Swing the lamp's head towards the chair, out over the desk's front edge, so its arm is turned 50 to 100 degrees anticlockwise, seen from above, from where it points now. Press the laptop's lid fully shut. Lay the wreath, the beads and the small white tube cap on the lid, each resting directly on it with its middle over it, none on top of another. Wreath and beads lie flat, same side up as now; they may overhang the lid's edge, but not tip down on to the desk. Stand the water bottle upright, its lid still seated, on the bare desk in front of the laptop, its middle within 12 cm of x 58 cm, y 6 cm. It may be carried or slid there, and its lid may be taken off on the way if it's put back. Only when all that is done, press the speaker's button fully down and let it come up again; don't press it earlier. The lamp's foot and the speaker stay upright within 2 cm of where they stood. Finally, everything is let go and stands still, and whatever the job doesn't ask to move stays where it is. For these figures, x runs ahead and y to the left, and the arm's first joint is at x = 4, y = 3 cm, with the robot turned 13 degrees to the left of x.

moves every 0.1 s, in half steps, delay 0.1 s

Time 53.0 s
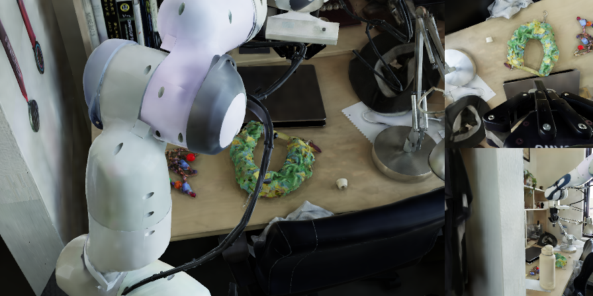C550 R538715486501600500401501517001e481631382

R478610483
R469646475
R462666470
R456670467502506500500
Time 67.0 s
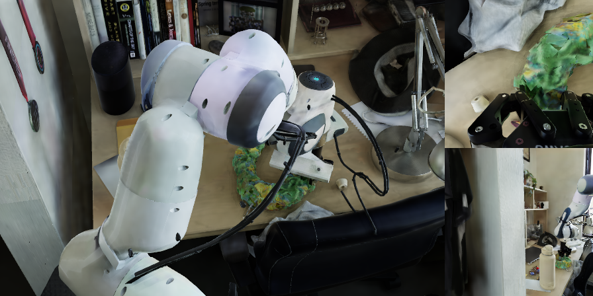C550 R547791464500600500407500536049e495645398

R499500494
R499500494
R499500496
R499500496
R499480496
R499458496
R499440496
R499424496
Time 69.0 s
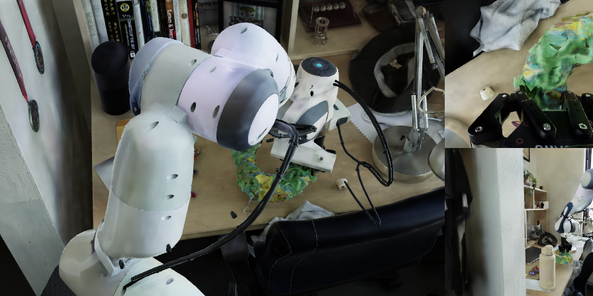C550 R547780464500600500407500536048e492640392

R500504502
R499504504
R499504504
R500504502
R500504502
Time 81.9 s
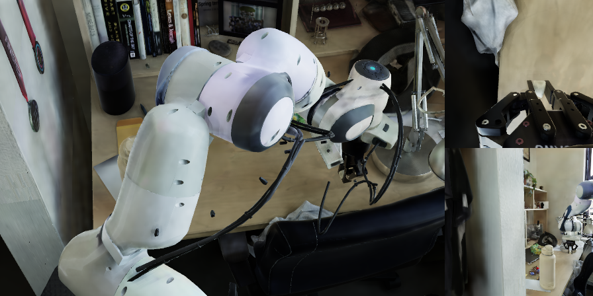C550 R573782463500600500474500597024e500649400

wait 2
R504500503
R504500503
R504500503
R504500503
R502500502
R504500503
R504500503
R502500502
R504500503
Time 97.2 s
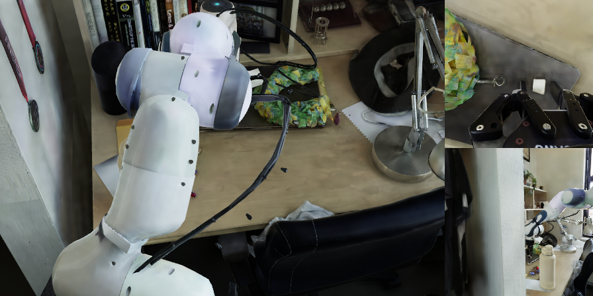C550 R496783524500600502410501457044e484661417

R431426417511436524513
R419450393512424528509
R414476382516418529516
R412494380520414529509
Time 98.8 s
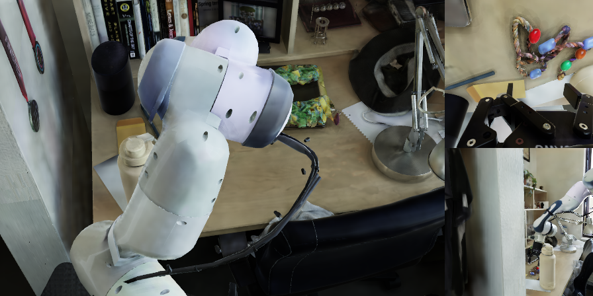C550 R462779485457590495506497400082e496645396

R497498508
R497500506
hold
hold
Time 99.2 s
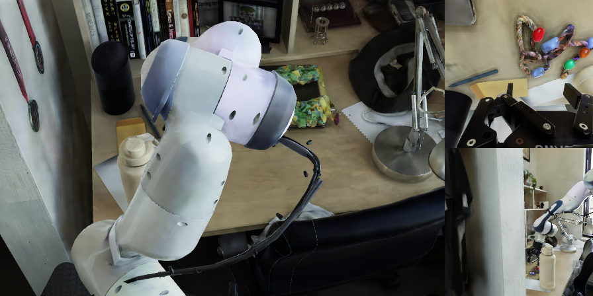C550 R461778486456590497505500400082e497645396

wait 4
R498522502500498498500
R496542501
R496566501
R498584502
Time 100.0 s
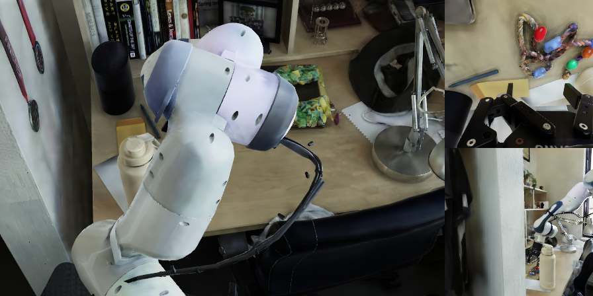C550 R460780486455589498504500400082e499646397

R502584502
R504576503498496498500
R505552507499494496500
R508530511499496496500
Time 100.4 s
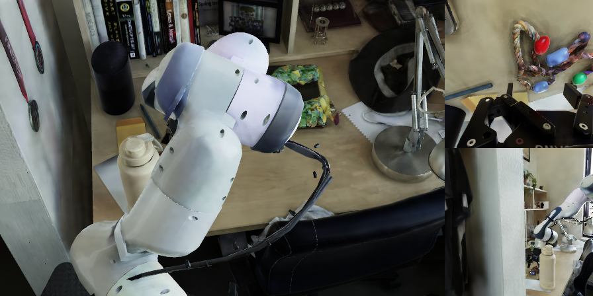C550 R459791485454589498504500400082e501652401

R510516514501496494460
R510510512501496494460
R509508509499496494460
R509510507499496494460
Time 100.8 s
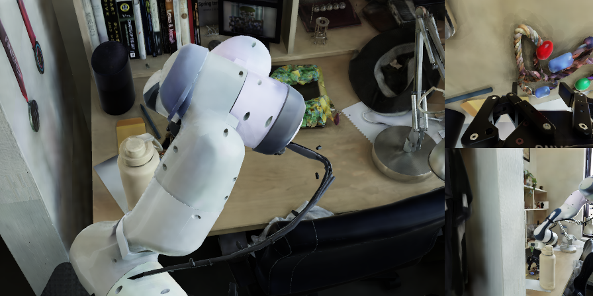C550 R460792486454589498505501400060e502654402

R507508505499496496460
R504508503497498495460
R504506499496500497460
R503504496496502499460
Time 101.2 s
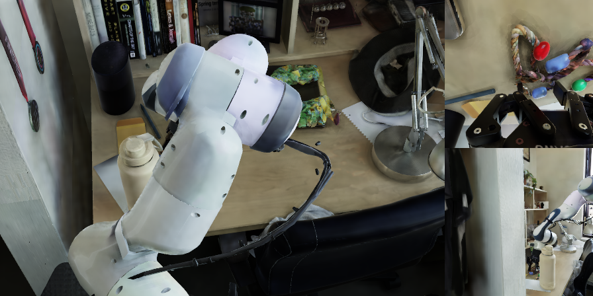C550 R460793487456590498507501400054e501654403

R503504496
R503504494
R503504494
R501504494
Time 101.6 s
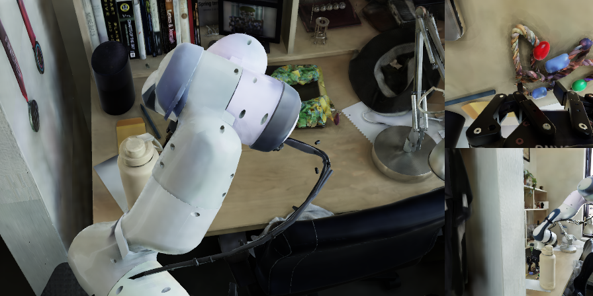C550 R460793487456590498506501400054e501654404

R501482496
R501462496
R501442496
R501426496
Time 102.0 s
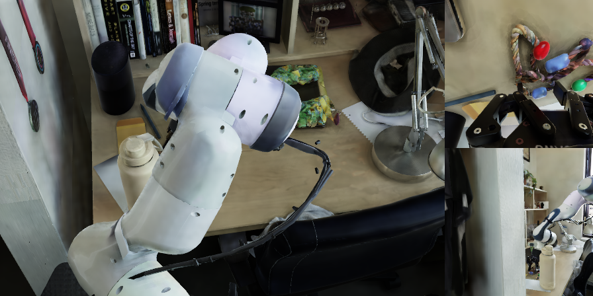C550 R460792487456590497506500400054e501654403

R499430494
R497442492
R494456489
R492468487
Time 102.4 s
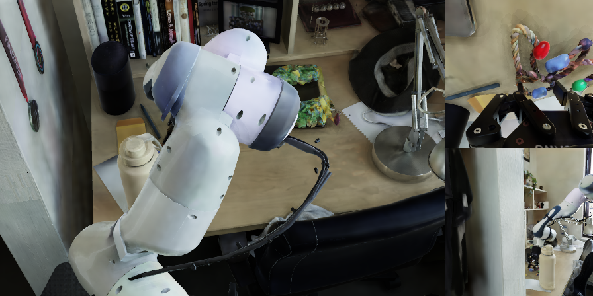C550 R462787488457590497507499400054e500651401

R490472486
R492474487
R496480487
R499488492
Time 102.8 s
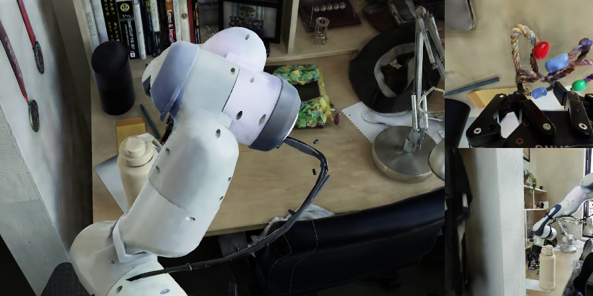C550 R461784487456590497506499400054e500649400

R501496496
hold
hold
R499504504
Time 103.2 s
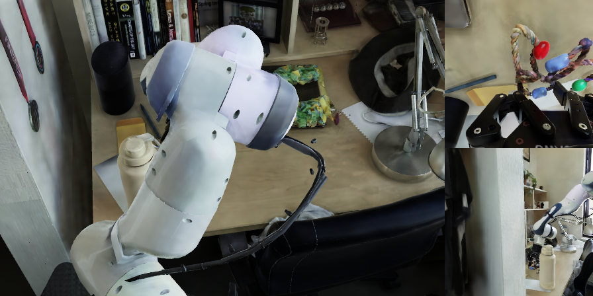C550 R461783486457590497505499400054e499648398

R499502504
R499502504
R499502504
R499502504
R499502504
R499502504
R499502504
R499502504
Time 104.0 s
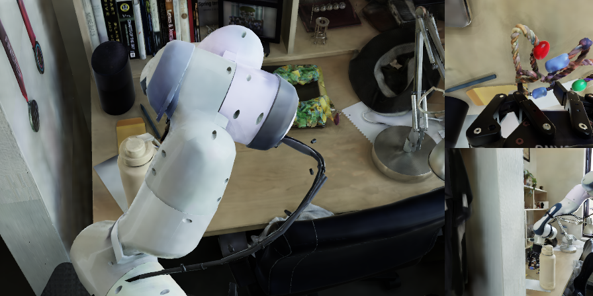C550 R460783486456590497506499400054e499648398

R499502504
R499502504
R499502504
R499502504
R499502504
R510488526500512500490
R522472546502526500490
R544470587500544500490
R564474616498558498490
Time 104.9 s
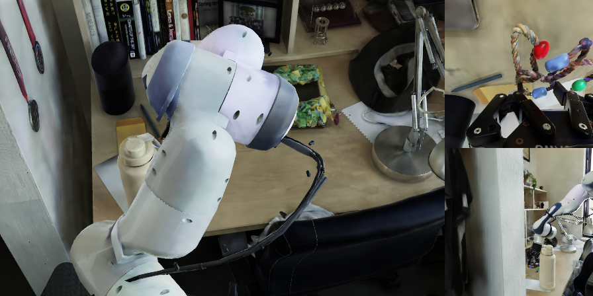C550 R463780491455589502498501400054e499648399

R575482638498566498490
R573494650498568500490
R568502656498570500490
R566506657496570501490
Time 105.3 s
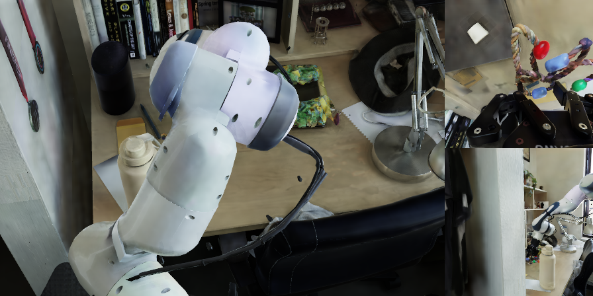C550 R476776511459590516466501406054e499652403

R566506659496572501490
R567504661498572500490
R569504664498572500490
R569504664498572500490
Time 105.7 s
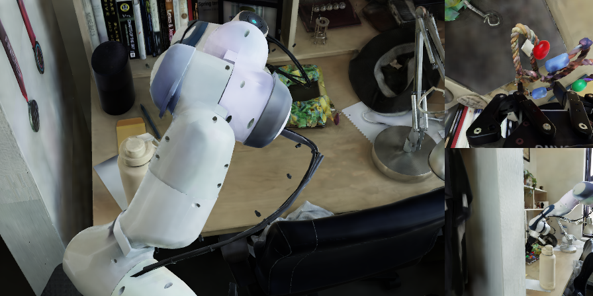C550 R485775529465590527439500421054e497659410

R569512664498570500490
R569520664498570500490
R555548635498552500490
R539572607498532500490
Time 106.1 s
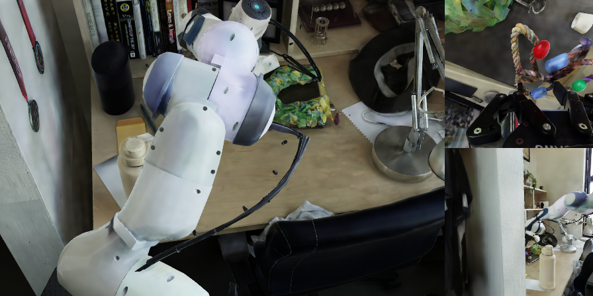C550 R498775553477589538414500448054e493673420

R522578568496518499490
R514574542496510497490
R509558524496506497490
R504544515497504495490
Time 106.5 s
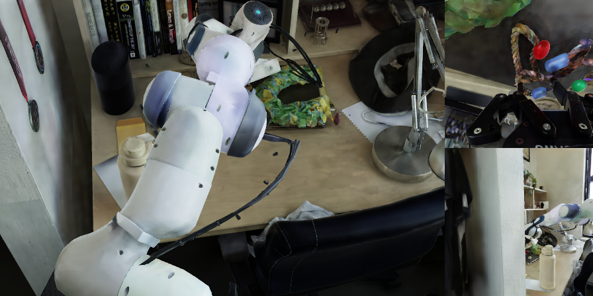C550 R500786561478589540411499454054e491687426

R501526510497504495490
R499516508495502495490
R497510504495502495490
R496510501495502495490
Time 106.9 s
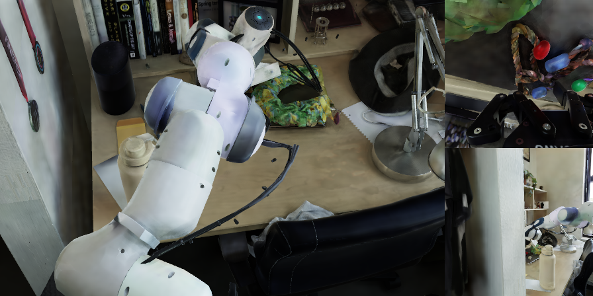C550 R501788562478588541411499454054e491691427

R496512499495502495490
R496512499495502495490
R496510499495502495490
R496508497
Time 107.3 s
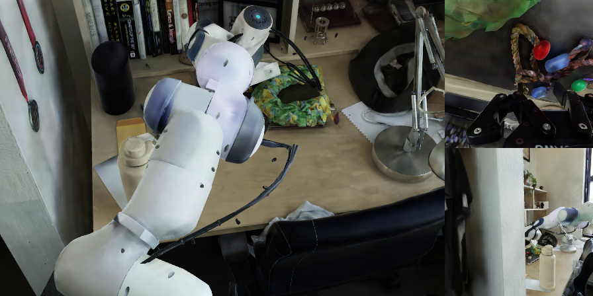C550 R501788562479589540411500454054e490692427

R498506498
R500504498
R503504496
R503504496
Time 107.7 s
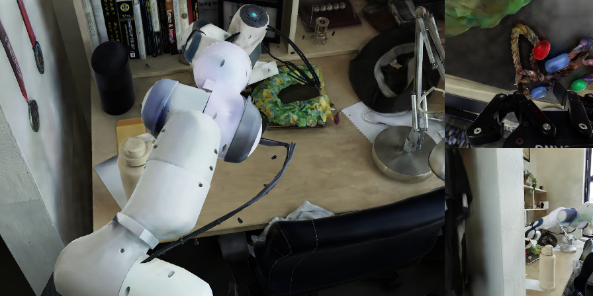C550 R500789562480590539411500455054e489692427

R503504496
R503502496
R503502496
R503502496
R503502496
R503502496500500500519
R500502498500500500519
R500502498500500500519
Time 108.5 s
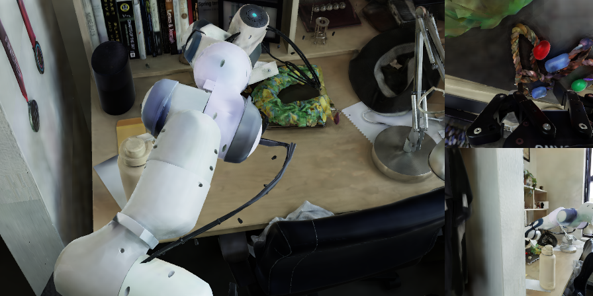C550 R500789562480590539411500455057e489692427

R500500498500500500512
R498492502
R497490504
R497490504
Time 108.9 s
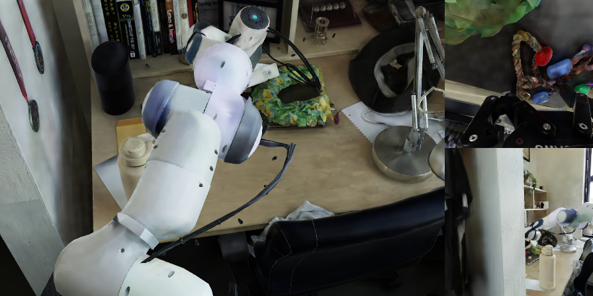C550 R501790562481590539411500455072e489693427

R497490504
R497490504
R497490504
R496492501
R496494501
R496468497
R497440495
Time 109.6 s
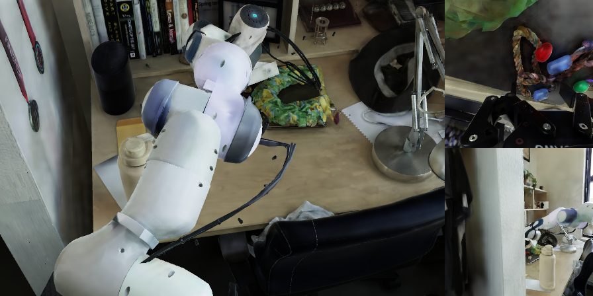C550 R501789562481590539411500455072e490691427

R487420454499480504500
R475410405499460508500
R463440351498440512500
R459468312498428514500
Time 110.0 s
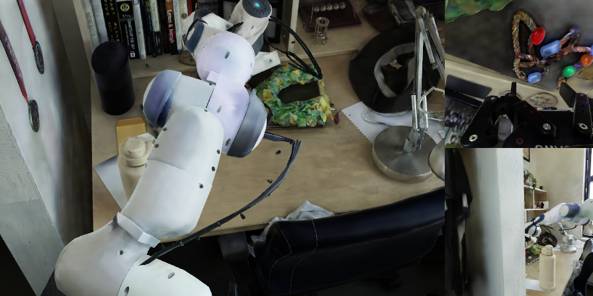C550 R499778560476589539415500447072e492683424

R452494289500422516506
R447508284502422516506
R443512285504422517507
R442508291506422517500
